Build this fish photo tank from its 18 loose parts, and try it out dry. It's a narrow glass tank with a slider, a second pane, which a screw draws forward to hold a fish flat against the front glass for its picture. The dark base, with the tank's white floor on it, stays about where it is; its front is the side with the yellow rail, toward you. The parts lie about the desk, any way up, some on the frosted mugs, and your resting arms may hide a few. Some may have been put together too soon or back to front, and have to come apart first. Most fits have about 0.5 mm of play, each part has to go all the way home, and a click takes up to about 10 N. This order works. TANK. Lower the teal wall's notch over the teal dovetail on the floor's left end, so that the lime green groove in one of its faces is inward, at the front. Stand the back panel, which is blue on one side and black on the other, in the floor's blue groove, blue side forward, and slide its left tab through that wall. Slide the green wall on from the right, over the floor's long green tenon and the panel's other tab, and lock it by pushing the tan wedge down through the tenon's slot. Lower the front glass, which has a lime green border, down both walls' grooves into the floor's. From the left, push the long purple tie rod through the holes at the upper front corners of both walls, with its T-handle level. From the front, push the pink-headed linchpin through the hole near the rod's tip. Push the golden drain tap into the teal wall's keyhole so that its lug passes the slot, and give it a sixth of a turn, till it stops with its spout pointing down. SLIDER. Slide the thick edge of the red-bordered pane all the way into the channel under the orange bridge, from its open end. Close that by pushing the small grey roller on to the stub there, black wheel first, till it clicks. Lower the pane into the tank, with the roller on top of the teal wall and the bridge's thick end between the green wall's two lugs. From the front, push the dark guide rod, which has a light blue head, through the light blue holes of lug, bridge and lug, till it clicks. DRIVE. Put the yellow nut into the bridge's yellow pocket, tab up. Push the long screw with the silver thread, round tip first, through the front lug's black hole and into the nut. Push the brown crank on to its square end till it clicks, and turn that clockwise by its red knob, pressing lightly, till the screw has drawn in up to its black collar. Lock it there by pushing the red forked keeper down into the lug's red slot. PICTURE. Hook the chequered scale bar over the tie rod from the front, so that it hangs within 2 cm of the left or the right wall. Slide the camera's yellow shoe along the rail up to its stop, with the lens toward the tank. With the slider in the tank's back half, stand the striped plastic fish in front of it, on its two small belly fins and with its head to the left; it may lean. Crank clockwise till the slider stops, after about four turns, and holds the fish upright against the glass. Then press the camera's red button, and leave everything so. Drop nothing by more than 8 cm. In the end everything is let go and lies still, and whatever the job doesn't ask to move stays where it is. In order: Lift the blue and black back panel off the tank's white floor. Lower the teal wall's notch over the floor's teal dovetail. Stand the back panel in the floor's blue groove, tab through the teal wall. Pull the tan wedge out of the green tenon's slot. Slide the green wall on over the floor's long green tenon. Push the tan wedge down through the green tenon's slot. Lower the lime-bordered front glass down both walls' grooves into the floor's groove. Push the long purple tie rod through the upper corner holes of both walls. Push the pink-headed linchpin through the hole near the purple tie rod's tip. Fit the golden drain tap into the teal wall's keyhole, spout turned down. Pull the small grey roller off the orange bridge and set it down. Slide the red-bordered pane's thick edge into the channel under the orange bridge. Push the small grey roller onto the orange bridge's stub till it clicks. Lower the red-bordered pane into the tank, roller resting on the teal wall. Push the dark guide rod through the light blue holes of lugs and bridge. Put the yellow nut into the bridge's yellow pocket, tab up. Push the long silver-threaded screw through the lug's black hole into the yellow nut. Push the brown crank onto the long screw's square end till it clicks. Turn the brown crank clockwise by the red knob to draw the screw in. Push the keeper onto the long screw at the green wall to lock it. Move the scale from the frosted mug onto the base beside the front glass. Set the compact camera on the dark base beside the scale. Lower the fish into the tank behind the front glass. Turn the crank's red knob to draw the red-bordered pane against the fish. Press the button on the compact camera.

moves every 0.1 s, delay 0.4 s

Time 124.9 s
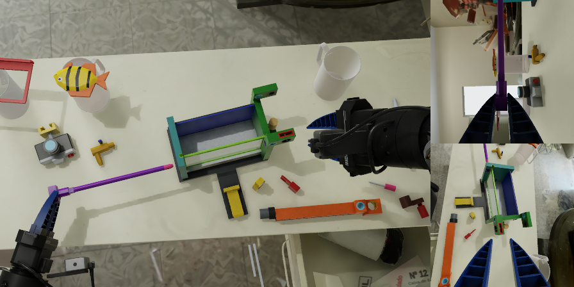C574 R541720317445579525490463593027e619643249 L418756298527500596499600501016e394693218

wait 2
L502500500499500499490
L503500500
L501500500
L500500500
L501499501
hold
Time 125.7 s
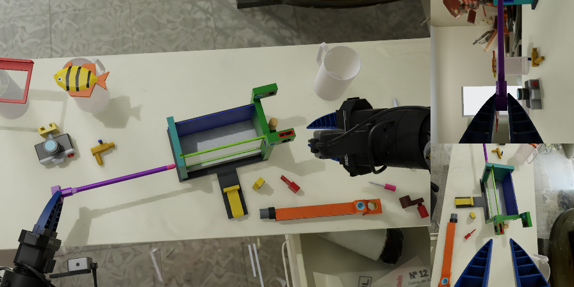C574 R541720317445579525490463593027e619643249 L420756298527500596500600500016e394694219

L500500501
L501500501
hold
hold
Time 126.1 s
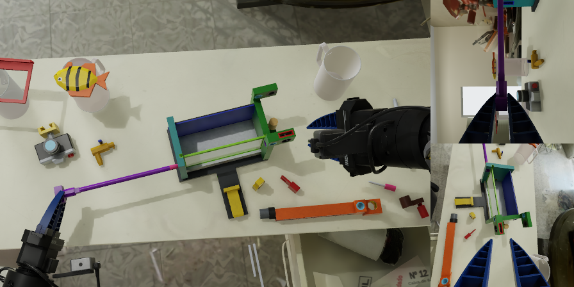C574 R541720317445579525490463593027e619643249 L422756298528500596501600500016e394694219

hold
hold
hold
L509499504
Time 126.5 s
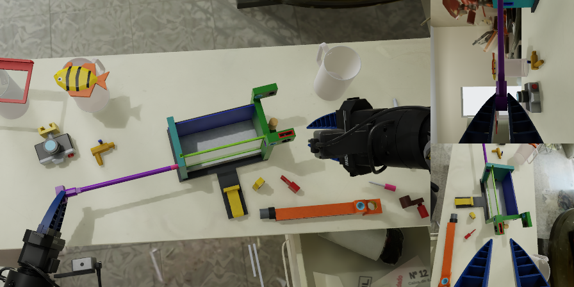C574 R541720317445579525490463593027e619643249 L422757298527500596500600500016e394694219

L518499506
L523500507
L522501506
L523500507
L523500507
L523500507
L522500506
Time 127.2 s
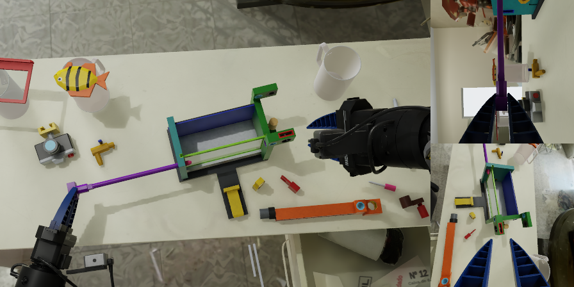C574 R541720317445579525490463593027e619643249 L429756300527500596500600500016e395695219

L522500506e508510496
L523500507e509510496
L522500506
L522500506
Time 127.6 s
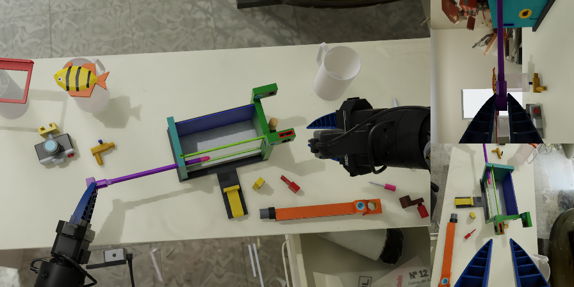C574 R541720317445579525490463593027e619643249 L438756302527500596499600500016e397698220

L522500506
L523500507
L523500507
L523500506
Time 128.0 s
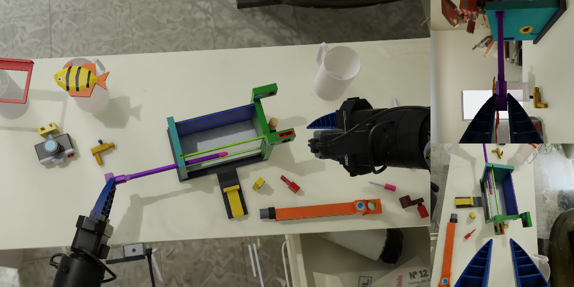C574 R541720317445579525490463593027e619643249 L447756305527500596500600500016e400701219

L521500506
L521500506
L516500505e511509496
L511500503e508507495
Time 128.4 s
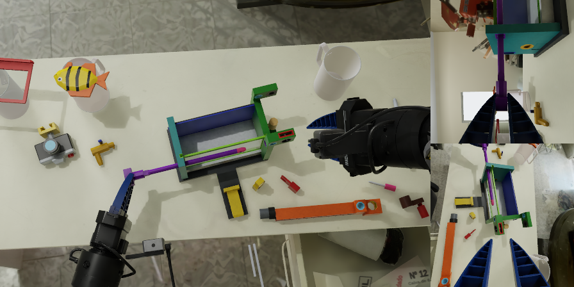C574 R541720317445579525490463593027e619643249 L457756307527500596500600500016e404705220

L505500501
L504500501
L503500501
L503500501
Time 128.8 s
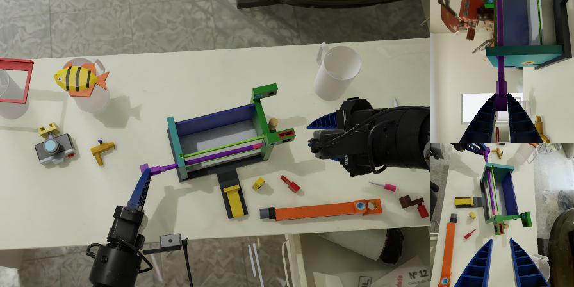C574 R541720317445579525490463593027e619643249 L464756309528500596500600500016e407708220

L504500501
L504500501
L502500501
hold
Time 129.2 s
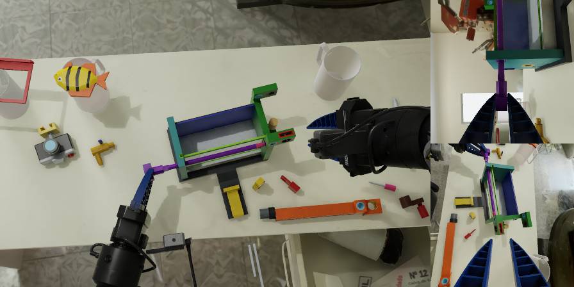C574 R541720317445579525490463593027e619643249 L465756309527500596500600500016e408709220

hold
hold
L502500500
L504500501
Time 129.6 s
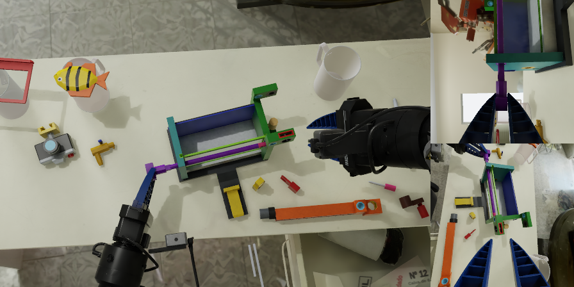C574 R541720317445579525490463593027e619643249 L467756310527500596500600500016e409709220

L504500501
L504500501
L505500501
L505500501
L504500501
L504500501
L504500501
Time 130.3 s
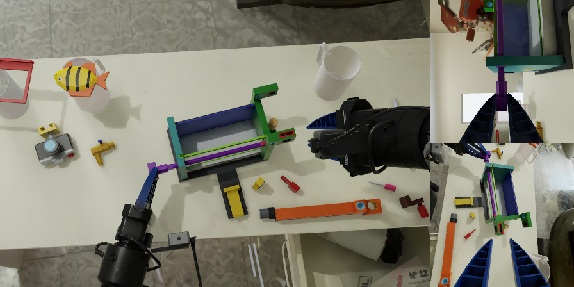C574 R541720317445579525490463593027e619643249 L468756310527500596500600500016e410710220

L504500501
L503500500
L503500500
L504500501
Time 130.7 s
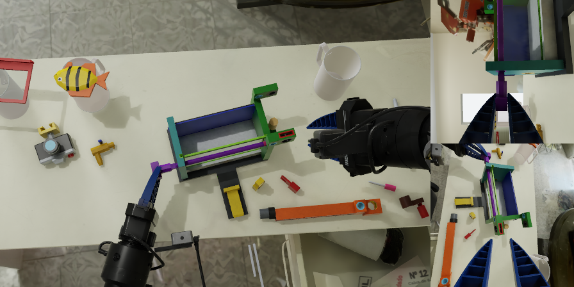C574 R541720317445579525490463593027e619643249 L469756310527500596500600500016e411710220

L504500501
L502500500
hold
hold
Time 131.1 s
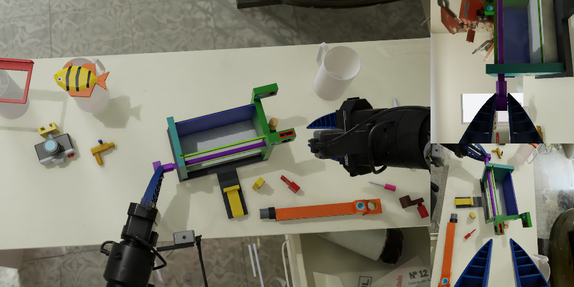C574 R541720317445579525490463593027e619643249 L470756311527500596500600500016e411711220

hold
L502500500
L504500501
L504500501
L503500501
L503501501
L504501501
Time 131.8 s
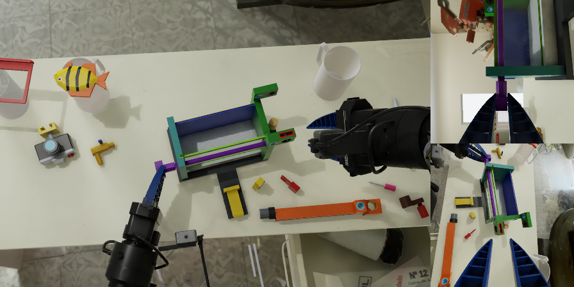C574 R541720317445579525490463593027e619643249 L471756311527500596500600500016e412711221

L504500501
L502500500
hold
hold
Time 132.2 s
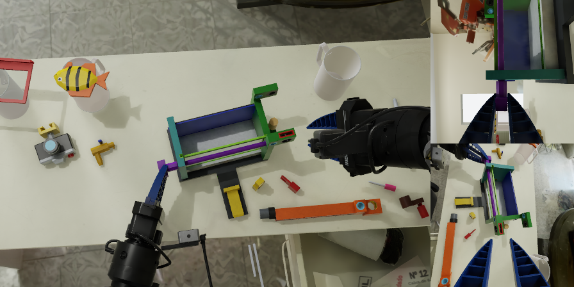C574 R541720317445579525490463593027e619643249 L472756311527500596500600500016e413712221

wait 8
L501501500500500500524
L501501500500500500524
L500500500500500500517
hold
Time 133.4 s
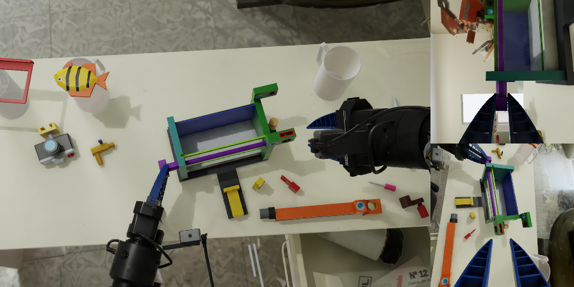C574 R541720317445579525490463593027e619643249 L473756311527500596500600500016e413712221

L498500500
hold
hold
R507506499498501500509 L496500490
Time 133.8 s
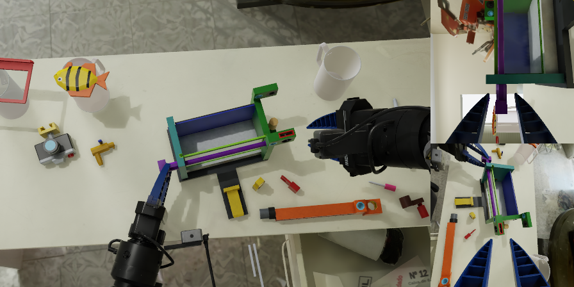C574 R541720317445579525490463593027e619643249 L474756311527500596500600500038e413712221

R513511499497502500509 L494500481
R524520498496504500505 L493502475
R531527495495505500500 L493501475
R541535493493507499500 L495501485
R546539493492508499500 L497501495
R549542492492509499500
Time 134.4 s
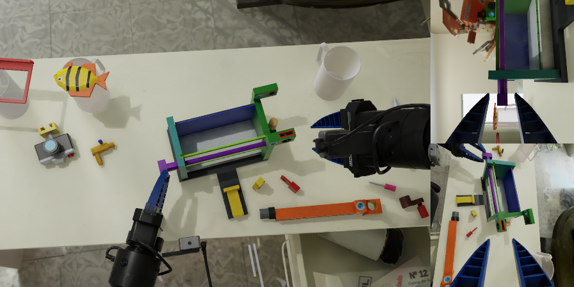C574 R544723316445580524492466594035e620644248 L473756307527500596501600500038e412711219

R549542491493509499500
R549542490493509498500
R549542490493509498500
R545541489493509499500e502525493
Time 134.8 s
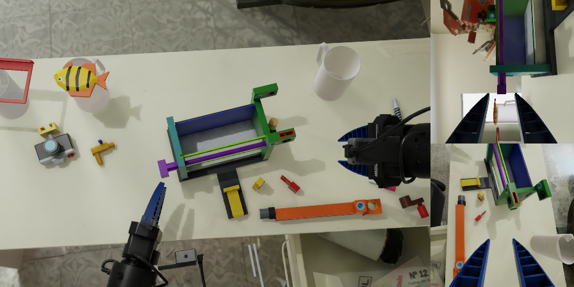C574 R560736313447582522500474597035e622647244 L471756302527500596500600500038e410710216

R544540489493509499500e501527493
R537533491495508500500
R533529492496507500500
R526523494497505499500
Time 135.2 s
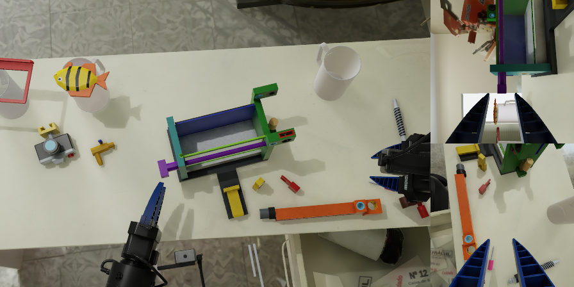C574 R580753309451585520512483598035e623653241 L471756302527500596500600500038e410710216

R521519494497504499500
R512512496498503500500
R508508498
R503504500
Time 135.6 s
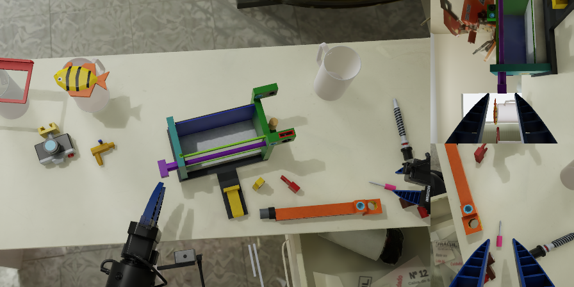C574 R594766305453586519522490597035e623662240 L471756302527500596500600500038e410710216

hold
hold
hold
hold
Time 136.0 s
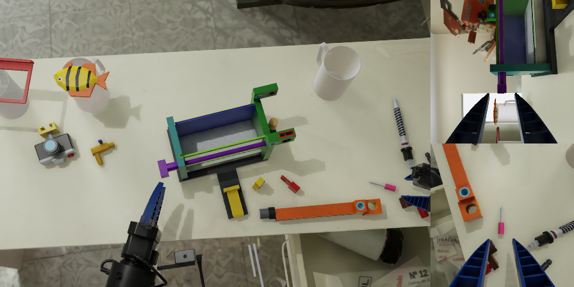C574 R600770303455587519525492596035e623665240 L471756302527500596500600500038e410710216

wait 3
R495506501500502500500
R491511502501504500500
R489516501
R490519501
R493515502
R496510501
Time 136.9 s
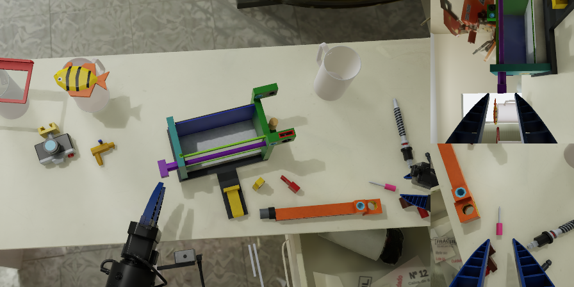C574 R599771304455587520527492596035e622666240 L471756302527500596500600500038e410710216

R499505502
R499503501
R500501501500499500465
R500501501500499500465
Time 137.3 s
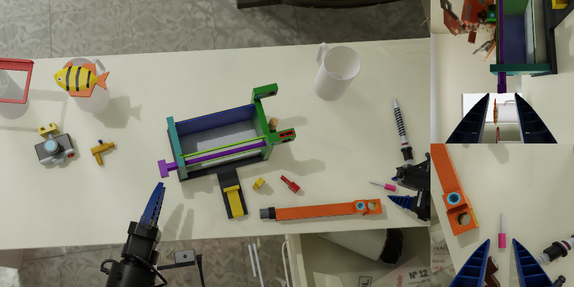C574 R595778305455587521529492595035e620670241 L471756302527500596500600500038e410710216

R500500501500500500479
R499499501500500500489
R499499501500500500489
R500499501500500500489
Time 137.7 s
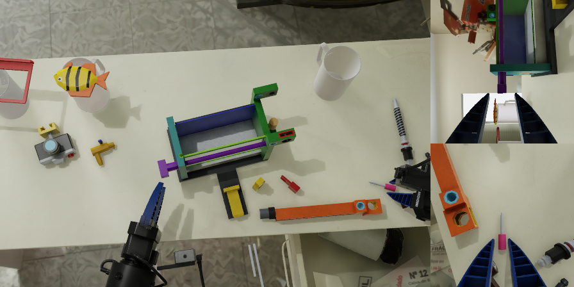C574 R595779305455587521528492596016e620672242 L471756302527500596500600500038e410710216

R501493500
R501485500
R501481500
R500481500
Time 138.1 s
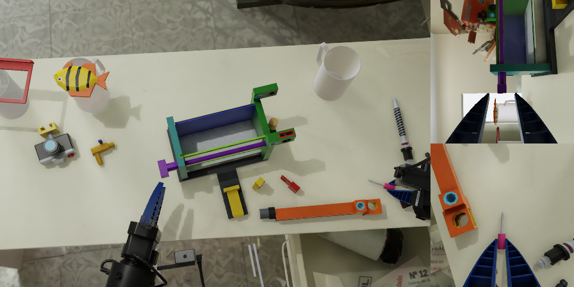C574 R594779305455587521528492596011e620671242 L471756302527500596500600500038e410710216

R501489500
R501497500
hold
hold
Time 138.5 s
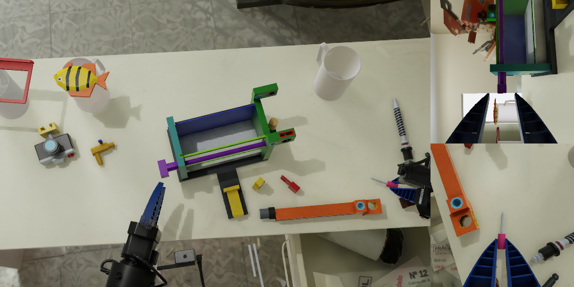C574 R594773305454587521528492596011e621668241 L471756302527500596500600500038e410710216

R492498499498503502490
R484496498496507504490
R471492499493512508490
R462490499490515511490
R451488499487518514490
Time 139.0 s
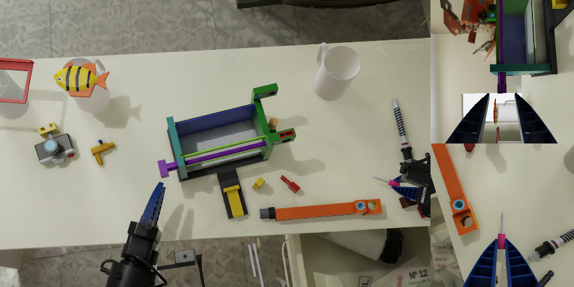C574 R595772305455587521528492596011e622666241 L471756302527500596500600500038e410710216

R444486498485521516490
R441486498485521517490
R441486498485522517490e498509500
R443486498485521516490e497510500
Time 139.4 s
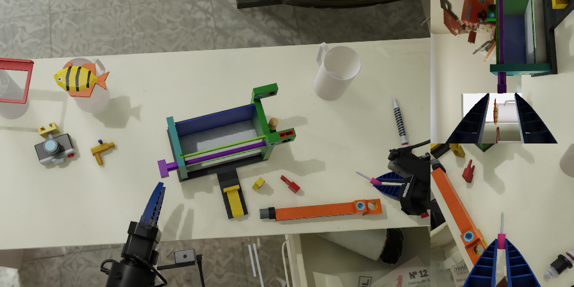C574 R581768305447582521548509587011e622665242 L471756302527500596500600500038e410710216

R444485497485520516490
R451488498487517514490
R457490497489515512490
R466492498491512510490
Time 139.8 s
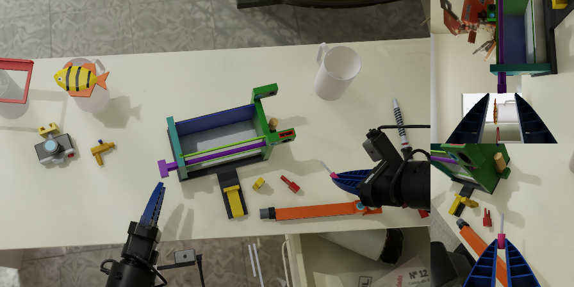C574 R558762306435572524568541561011e621667243 L471756302527500596500600500038e410710216

R472493498492509508490
R482496499494506505490
R487497499497503504490
R494499500499502502490
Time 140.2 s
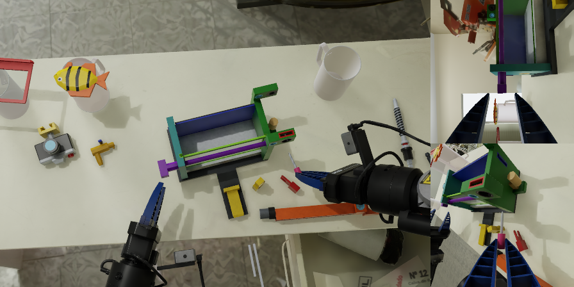C574 R539757307428563530570563534011e619669244 L471756302527500596500600500038e410710216

R498500499
hold
hold
hold
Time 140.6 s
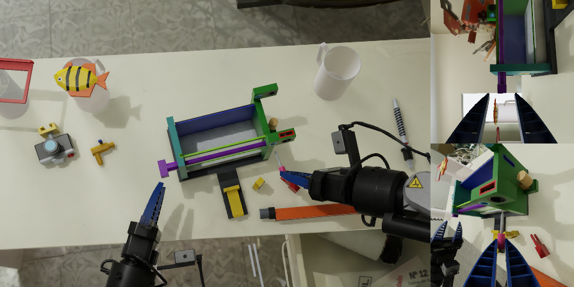C574 R532756307426560532567570524011e618671246 L471756302527500596500600500038e410710216

hold
R500500504503503501490
R499501507506506501490
R498501503504504501490
R497500502
R498500505
R497500506
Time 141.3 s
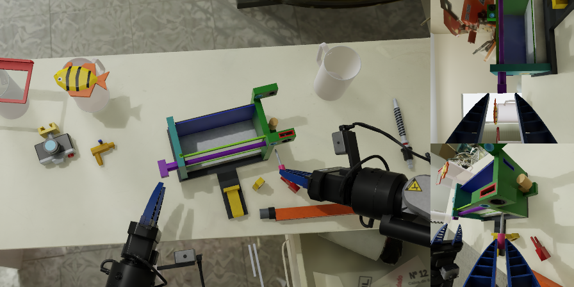C574 R532756309427558537568570524011e618672244 L471756302527500596500600500038e410710216

R497499504
R498500503
R498500504
R498500503
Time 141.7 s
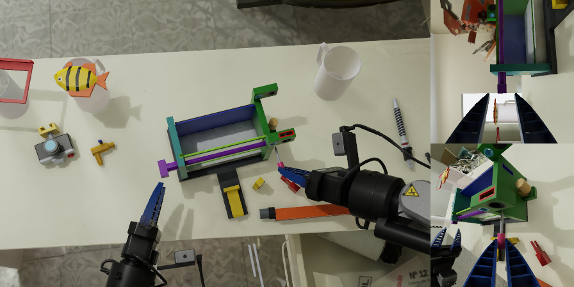C574 R531756310428557539568570523011e618674243 L471756302527500596500600500038e410710216

hold
hold
hold
hold
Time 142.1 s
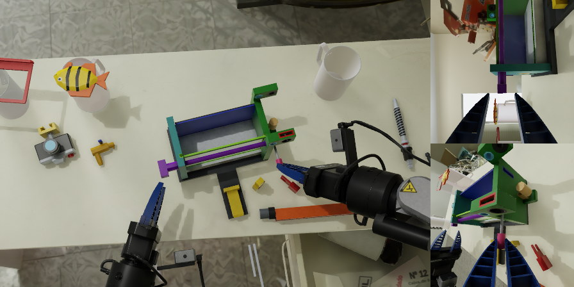C574 R531756312428557540568570524011e617674245 L471756302527500596500600500038e410710216

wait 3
R498500507
R496500513
R496499513
R497500509
R498500506
R499500504
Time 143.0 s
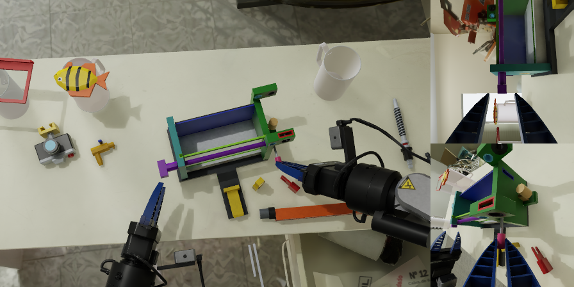C574 R530756313428557539567570524011e617674246 L471756302527500596500600500038e410710216

R499500503
R499499503
R499499503
R499500502
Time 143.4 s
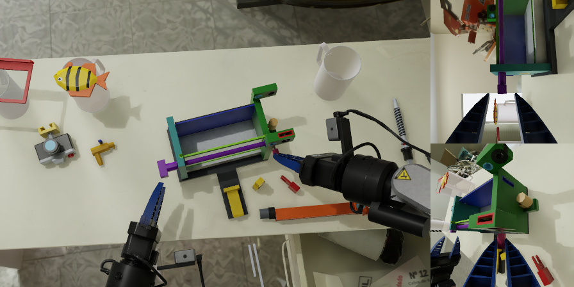C574 R529756317428557539568570524011e615675248 L471756302527500596500600500038e410710216

R500500502
hold
hold
hold
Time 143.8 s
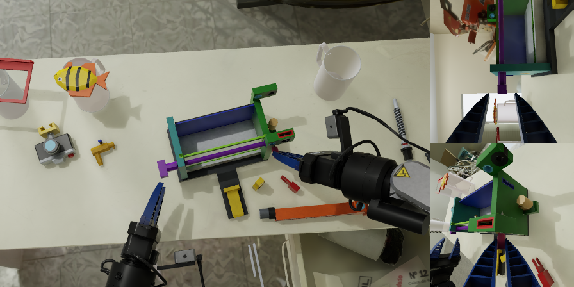C574 R529756318428557539568570524011e614675249 L471756302527500596500600500038e410710216

R500499501501501500524
R500499501501501500524
R500499500500500500518
hold
hold
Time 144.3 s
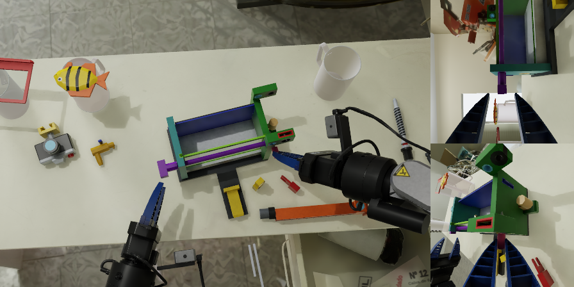C574 R529756318428557539568570524014e614675249 L471756302527500596500600500038e410710216

hold
hold
R508495496 L496501501498498495500
R515490492 L492503503497495491500
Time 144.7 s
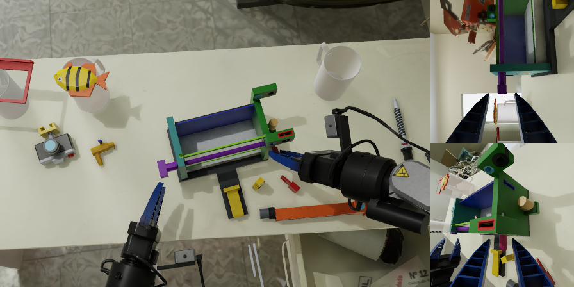C574 R529756318428556540568570524034e615675249 L471756302527500596500600500038e410710216

R518487491 L486504505496491485500
R517487490 L484506506495488480500
R510492494 L482508507493485475500
R503498498 L479509508492483472500
L479509509493482470500
L479510509493482470500e514507487
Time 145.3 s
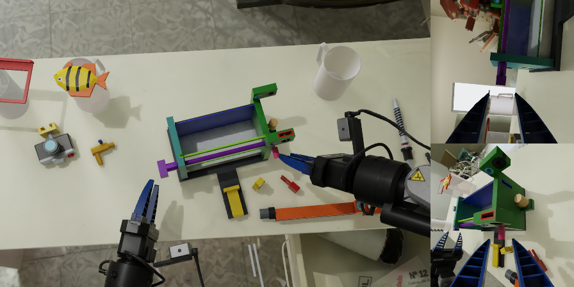C574 R534752315428557540568570524034e618671245 L466757303518502598517598495038e411711215

L480510508494482471500e514507486
L479511507494481471500
L482511507494481471500
L484510507494481471500
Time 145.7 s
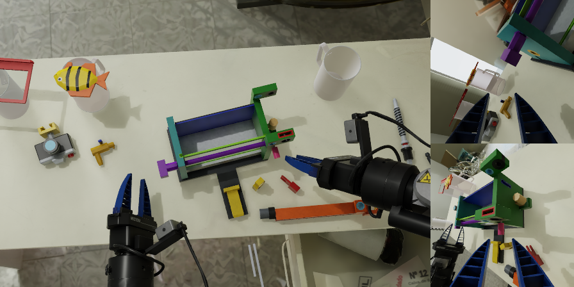C574 R536751314428557540568570524034e619670244 L456762307497512599556583492038e415713212

L485511507494480471500
L485511507495480472500e516507496
L487509506496482475500e515506497
L488509505496484478500
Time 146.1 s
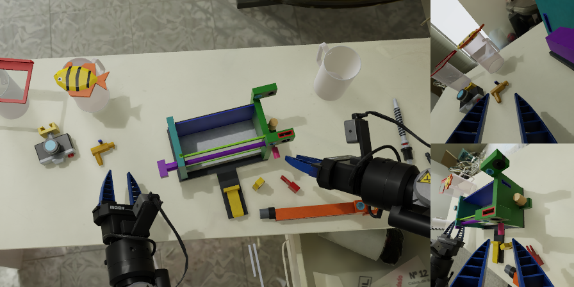C574 R536751314428557540568570524034e619670244 L446767310478528593585553505038e419715208

L492507505497487483500
L494504505498490486500
L498503503499493490500
L499501502500495493500
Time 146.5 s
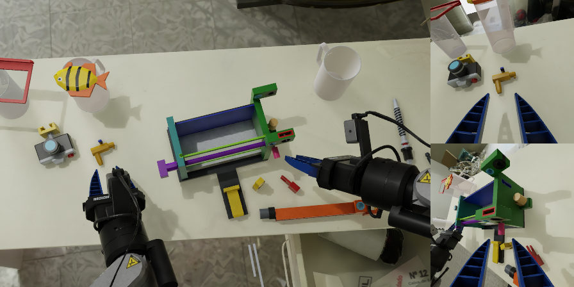C574 R536751314428557540568570524034e619670244 L439772313468547582595520526038e423717207

L503502501500498496500
L503500501
L504500501
L504500501
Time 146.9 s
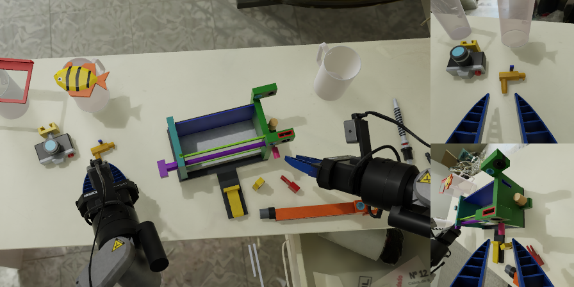C574 R536751314428557540568570524034e619670244 L436774314466555576592506538038e424718209

L504501501
L503501501
hold
hold
hold
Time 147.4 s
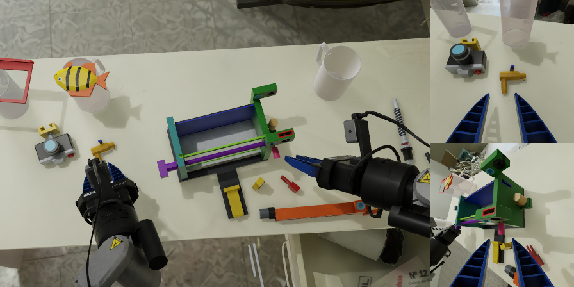C574 R536751314428557540568570524034e619670244 L436774314466556576592504539038e425718209

hold
L498503505
L496507510499500500500
L493509514
L492510516
L493508512
L496506508
